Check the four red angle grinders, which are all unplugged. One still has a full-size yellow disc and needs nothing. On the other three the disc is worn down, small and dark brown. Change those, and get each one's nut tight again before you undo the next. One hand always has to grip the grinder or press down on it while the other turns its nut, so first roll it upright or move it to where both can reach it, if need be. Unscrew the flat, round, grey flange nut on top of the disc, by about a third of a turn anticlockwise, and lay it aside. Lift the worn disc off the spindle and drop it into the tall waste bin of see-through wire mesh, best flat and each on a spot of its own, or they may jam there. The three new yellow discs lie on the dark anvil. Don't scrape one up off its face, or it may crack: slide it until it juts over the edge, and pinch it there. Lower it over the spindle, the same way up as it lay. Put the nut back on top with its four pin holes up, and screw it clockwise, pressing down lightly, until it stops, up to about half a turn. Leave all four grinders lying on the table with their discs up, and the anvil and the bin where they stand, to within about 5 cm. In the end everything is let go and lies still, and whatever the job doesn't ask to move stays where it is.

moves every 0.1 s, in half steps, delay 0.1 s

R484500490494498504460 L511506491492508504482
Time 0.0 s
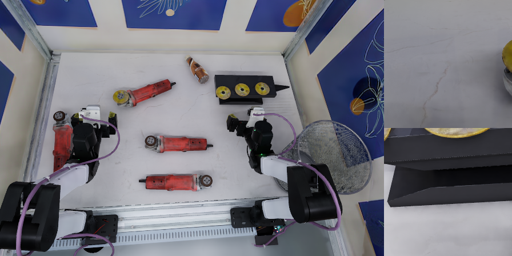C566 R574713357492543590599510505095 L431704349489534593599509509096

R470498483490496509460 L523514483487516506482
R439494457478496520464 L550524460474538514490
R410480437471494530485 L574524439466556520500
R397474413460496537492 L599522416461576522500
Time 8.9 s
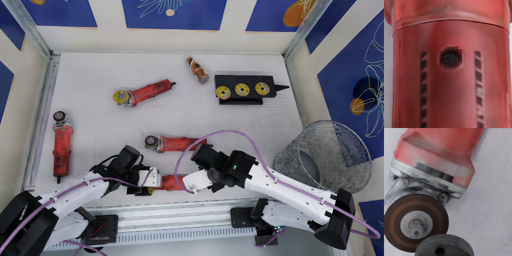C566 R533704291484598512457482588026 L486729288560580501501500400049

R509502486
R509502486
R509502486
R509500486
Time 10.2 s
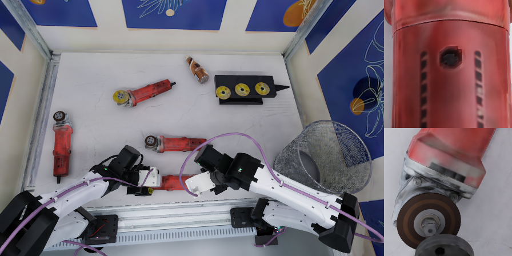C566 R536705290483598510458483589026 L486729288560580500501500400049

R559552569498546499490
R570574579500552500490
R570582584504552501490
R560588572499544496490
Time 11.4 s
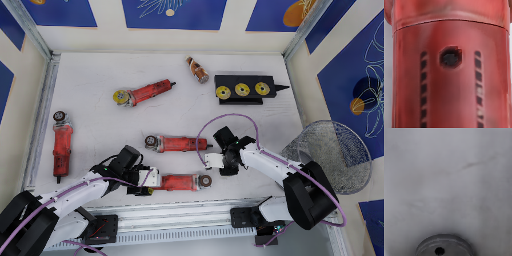C566 R557734305499600499500501600026 L486729288560580500501500400049

R498502518
R498502518
R499502516
R499502516
R499502515
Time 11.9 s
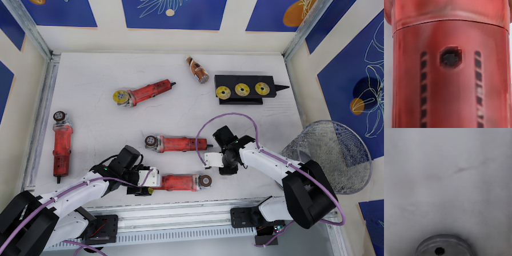C566 R556734307499600499500501600026 L486729288560580500501500400049

R503502510
R505502504
R504502501
R504502501
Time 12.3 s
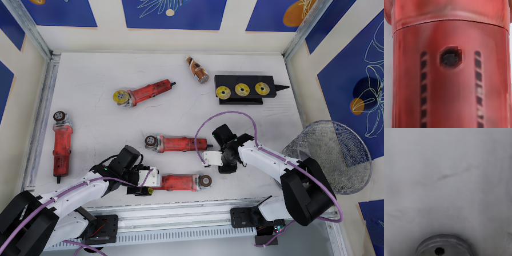C566 R555734308499600500501500600026 L486729288560580500501500400049

R504502501
R504502501
R504502501
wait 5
R504502499499500497521
R503502499499502497521
R503496499503502499518
R502492488501500503500
R502474488506504506500
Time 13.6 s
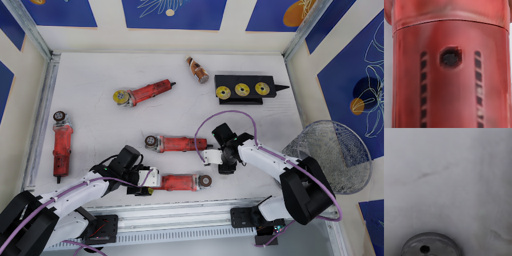C566 R556734309500600501501499600046 L486729288560580500501500400049

R503456486512506508500
R498422476516520514500
R492398461514532515500
R475386432507542523522
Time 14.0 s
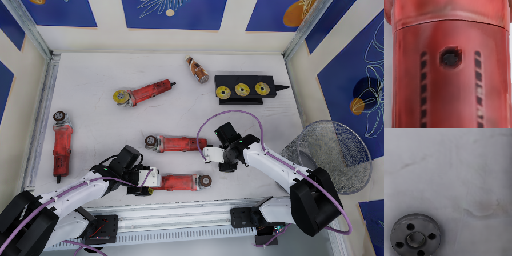C566 R555727311496599511507489599046 L486729288560580500501500400049

R452380413500548530522
R424398402492552535512
R411420395483556536500
R420472400474554521500
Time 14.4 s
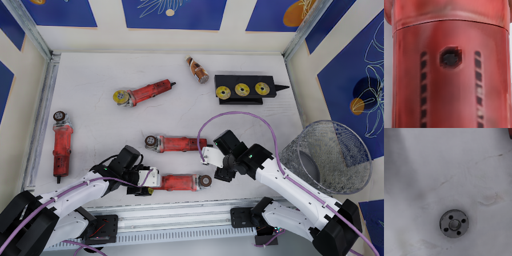C566 R544709300483597519529486595067 L486729288560580500501500400049

R434504409468554506500
R460528439468544493500
R480538461474534484500
R495530477479522486500
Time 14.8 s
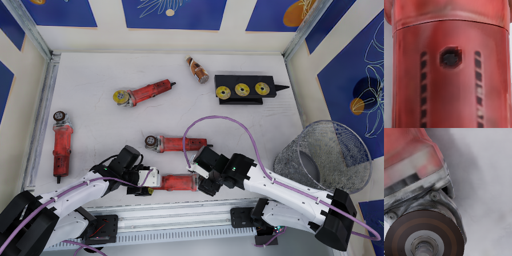C566 R536713291488599510545496589067 L486729288560580500501500400049

R495518483484512490500
R493504485489506496500
R493498485492502499500
R493492485493500502500
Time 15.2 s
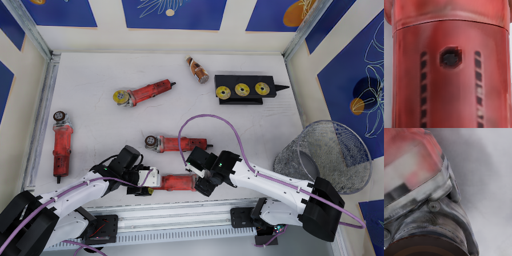C566 R536718290497600505551497586067 L486729288560580500501500400049

R493490483
R493488485
R493488483
R493488483
R495488483
R496490486
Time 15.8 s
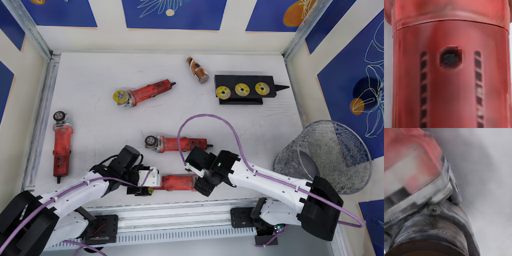C566 R536718290497600505552498586067 L486729288560580500501500400049

R498492487
R500494489
R500494494
R501494496
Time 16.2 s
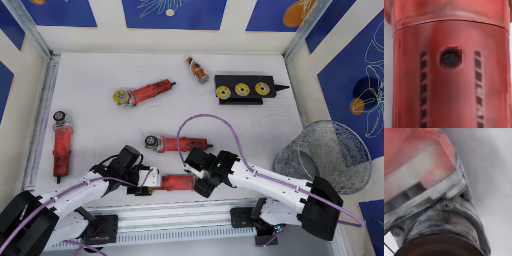C566 R536718288497600502551500586067 L486729288560580500501500400049

R500496500
R499496502
hold
hold
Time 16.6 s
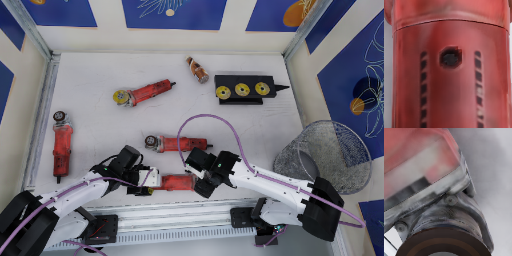C566 R536717288496600502551500586067 L486729288560580500501500400049

hold
hold
R499500502502500501489
R499500502502500501489
R499500502502500501493
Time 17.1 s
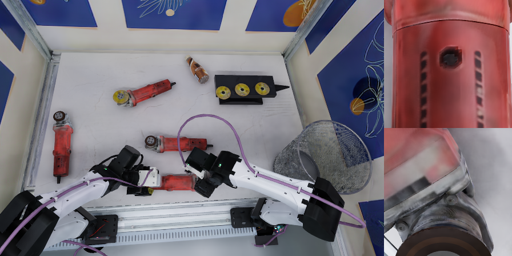C566 R536717288496600502551500586060 L486729288560580500501500400049

hold
hold
hold
R500502500501500498481
R500502500501500498481
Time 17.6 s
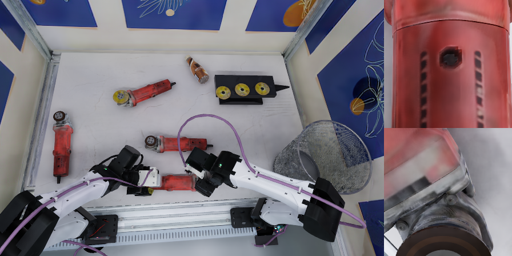C566 R536717288496600502551500586052 L486729288560580500501500400049

R500502500501500498490
R499502502500500500495
R499502502500500500495
R499502502500500500495
R499498502502500501505
R499492502503500503500
R499478502507500511500
R499464502511500518500
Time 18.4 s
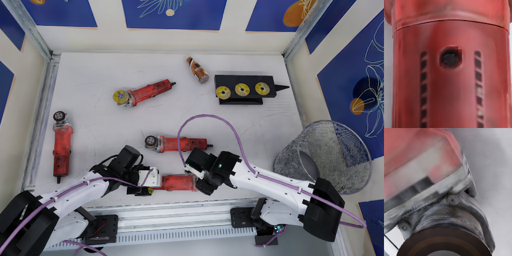C566 R535716288495600502551500586043 L486729288560580500501500400049

R502442505516502527500
R507432505517504531500
R535424514514518528500
R560418521509532524500
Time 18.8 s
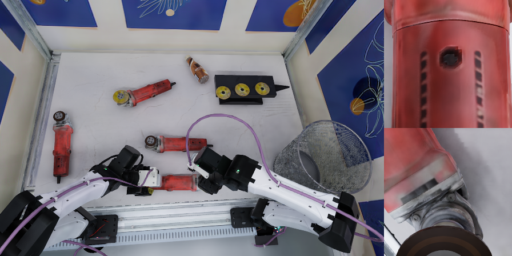C566 R534704289476596514552500585043 L486729288560580500501500400049

R591412531504550518500
R602402535500560519500
R608394536504568520500
R612396530506570519500
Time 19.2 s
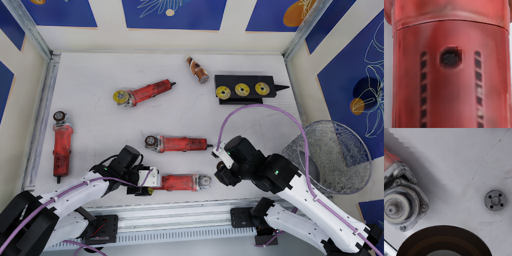C566 R548691296472592526574503568043 L486729288560580500501500400049

R614402520509570516500
R613404516512570515500
R614408512515572512500
R618410509518574508500
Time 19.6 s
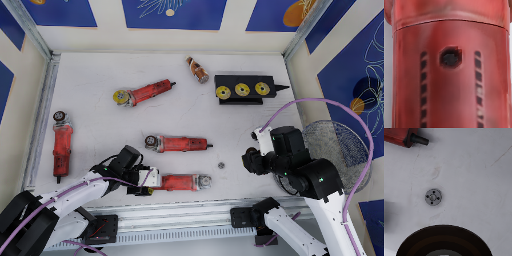C566 R568673303480587545595505531043 L486729288560580500501500400049

R621420504516576503500
R624426503515578499500
R630442497508578496500
R637454495502578494500
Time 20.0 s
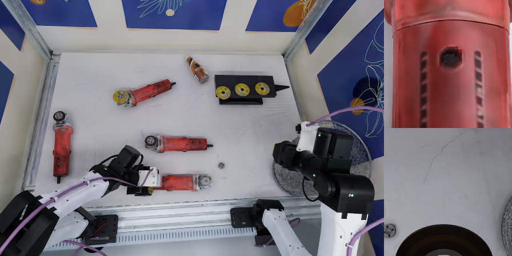C566 R589659303503581559599506487043 L486729288560580500501500400049

R648480490489578496500
R649498486479574499500
R637524478473564505500
R622540471469554510500
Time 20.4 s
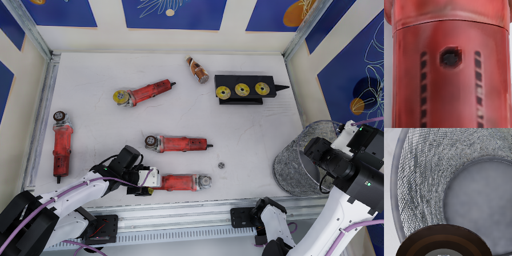C566 R612656300528583547582505443043 L486729288560580500501500400049

R584564472466534518500
R552576478467518522500
R524594487467506527500
R505612487466500531500
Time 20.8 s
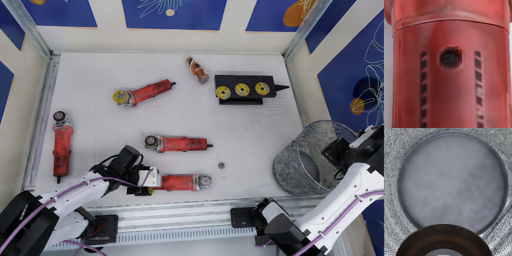C566 R625665297527593527567502426043 L486729288560580500501500400049

R498630487466498531500
R500636487469498527500
R503634491476498521500
R506630494481498517500
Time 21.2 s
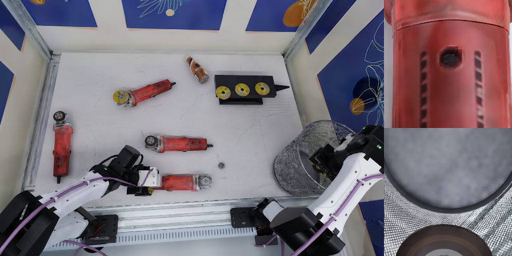C566 R622686294507599508567501426043 L486729288560580500501500400049

R510606497488498511500
R511582500491498507500
R514548503
R512530502
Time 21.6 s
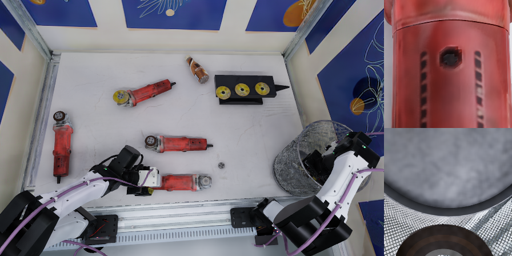C566 R622699294502600503567501425043 L486729288560580500501500400049

R508520496
R503520492
R501520492494498504500
R501520492494498504500
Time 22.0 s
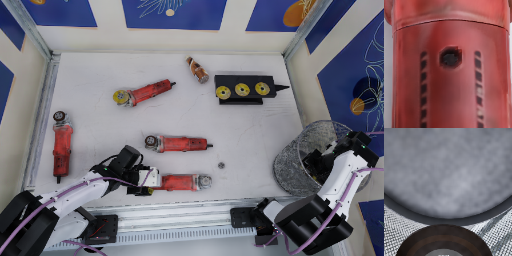C566 R623699295503600504567501426043 L486729288560580500501500400049

R501516492495498502500
R502510494
R501504496
hold
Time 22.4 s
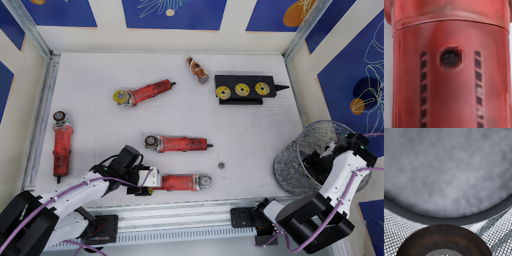C566 R623701294502600503567501426043 L486729288560580500501500400049

hold
hold
hold
R498500499499502502518
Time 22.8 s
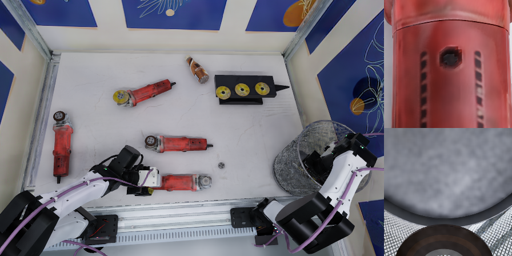C566 R623702294502600502568500426043 L486729288560580500501500400049

R498500499499502502518
R501484503503502499512
R503466503504502495500
R506426506510500491500
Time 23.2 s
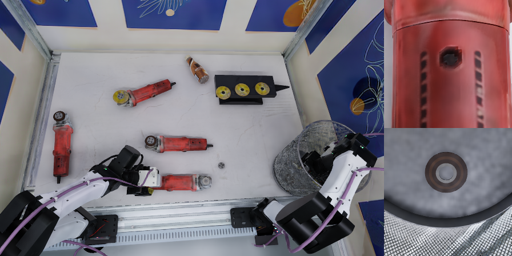C566 R623702294502600502568500426060 L486729288560580500501500400049

R509384510516500484500
R511352512523500476500
R502342505526500473500
R492342497530498468500
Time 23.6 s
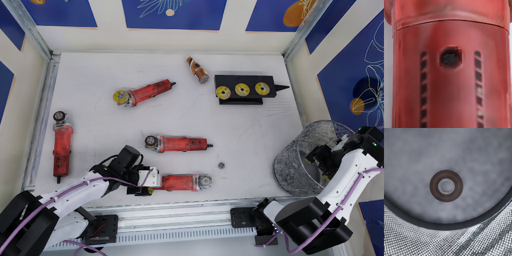C566 R627684298513598512567500426060 L486729288560580500501500400049

R489344496534496463500
R481360519537482456500
R477372543539468450500
R467394584538444445500
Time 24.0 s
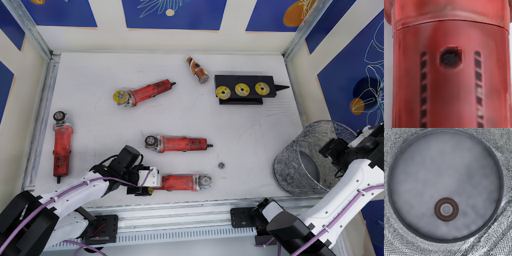C566 R625664299530591529572498430060 L486729288560580500501500400049

R468404618543430439500
R463412644544422435500
R458422653544422433500
R448436656544424433500
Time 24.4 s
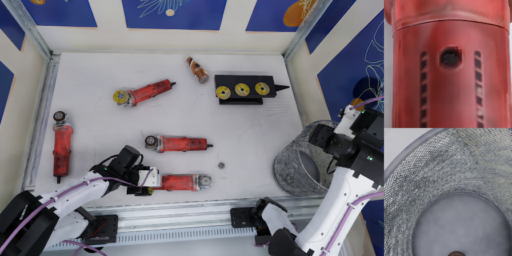C566 R617657317533577554592486464060 L486729288560580500501500400049

R442440656547428432500
R432448652550432430500
R425450648551436431500
R418460639553442432500
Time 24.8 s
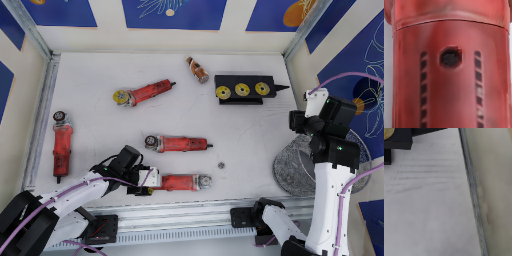C566 R605661338526563573592462500060 L486729288560580500501500400049

R414468631553446434500
R412488620549450437520
R409502610547454438520
R406512592547458438511
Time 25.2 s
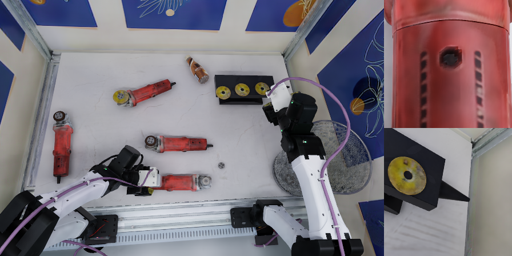C566 R591672354518548586574436521079 L486729288560580500501500400049

R404514581548460441500
R407516565548462442500
R409516555549464443500
R409516543549464445500
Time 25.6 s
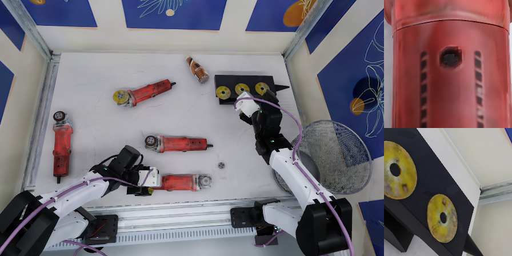C566 R577690362509540591544416532080 L486729288560580500501500400049

R408518534549464445500
R411510524551466450500
R413504519552466454500
R429480516550474466500
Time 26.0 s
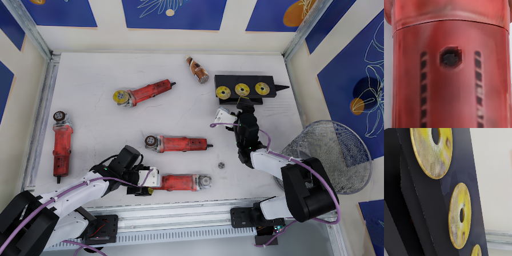C566 R564708363500533594511406533080 L486729288560580500501500400049

R444458516548480478500
R462434517543488492500
R476432515536494500500
R482440509528496505500
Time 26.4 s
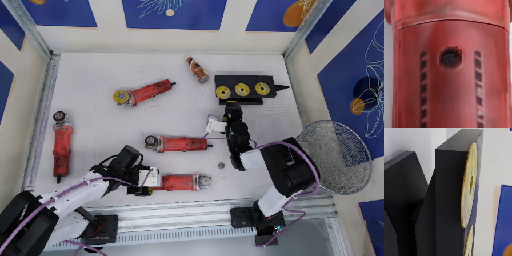C566 R559709365495523597497403523080 L486729288560580500501500400049

R485452506521496505500
R484462503517496506500
R484468503515496505500
R487472502511496506500
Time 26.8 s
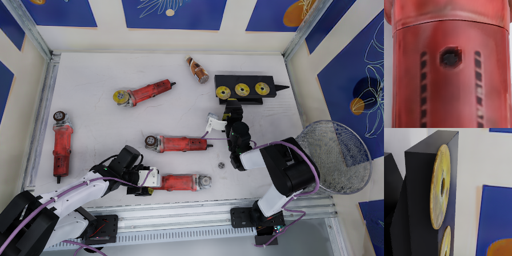C566 R558705365494517598497402517080 L486729288560580500501500400049

R493480502509498505500
R495486502505500504500
R497490501
R497496501
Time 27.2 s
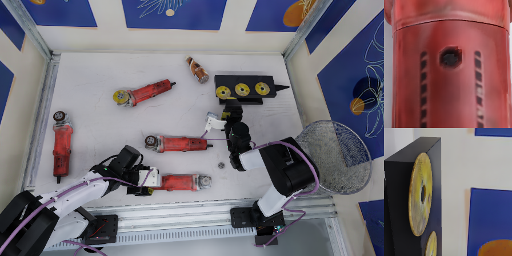C566 R557703365494514599499401514080 L486729288560580500501500400049

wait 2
R500506506
R500512511496500499500
R499528521492502497500
R497538533491502497500
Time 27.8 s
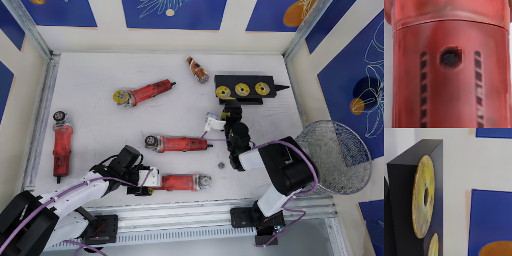C566 R556704365493515599498401515080 L486729288560580500501500400049

R498536542492504497500
R499530544494504498500
R501512540498504499500
R503500541501504503500
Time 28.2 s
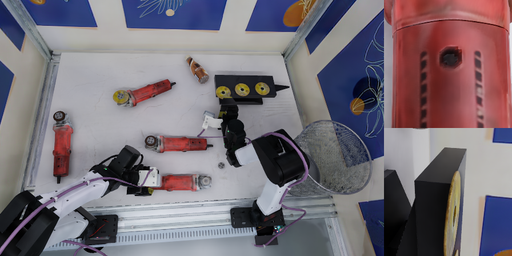C566 R554710370494518598497402518080 L486729288560580500501500400049

R508492539503506503500
R510494539501506503500
R510498533
R510500527499504502500
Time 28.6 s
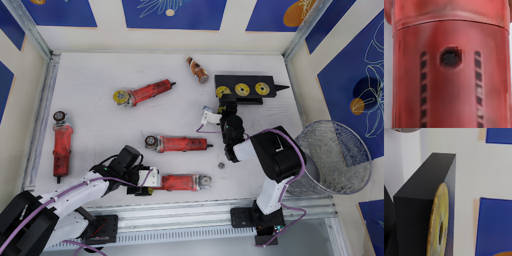C566 R554707375495514599499401514080 L486729288560580500501500400049

R509506518
R508512513
R508510513496504499480
R508508513496504499480
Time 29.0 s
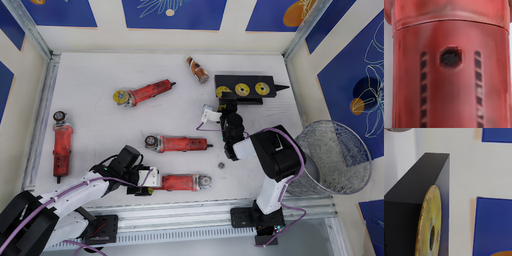C566 R554707375495514599499401514071 L486729288560580500501500400049

R508506513498504499489
R507506511
R507508505
R504506501
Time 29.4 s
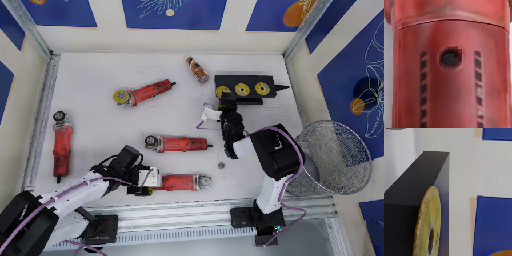C566 R555708377496515599499401515060 L486729288560580500501500400049

hold
hold
hold
hold
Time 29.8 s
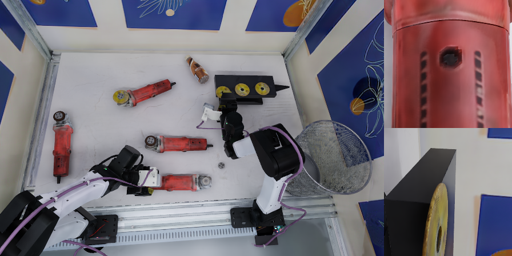C566 R555708377497515599498401515060 L486729288560580500501500400049

hold
R500498500499500502495
R500498500499500502495
R500498500500500500490
R500496500500500500490
R500496500500498500490
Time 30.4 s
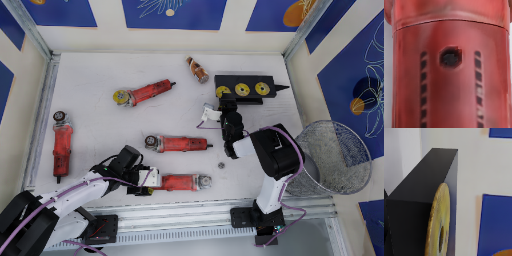C566 R555709377497516599499401516048 L486729288560580500501500400049

R500496500500498500490
R500494500502498501490
R496494501502498501490
R496494501502498501490
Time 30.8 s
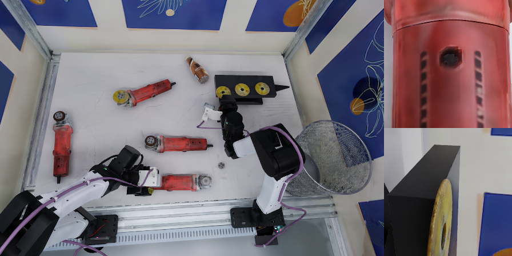C566 R556709377497517599499401516033 L486729288560580500501500400049

R496494501502498501490
R496494501502498501490
R496494501502498501490
R496494499502498501490
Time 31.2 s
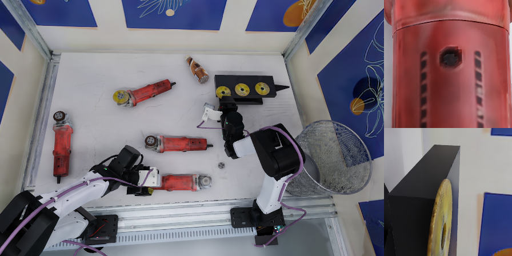C566 R556709377497517599499401516018 L486729288560580500501500400049

R498494499502500501491
R498494499502500501493
R498494499502500501495
R500494500502500501495
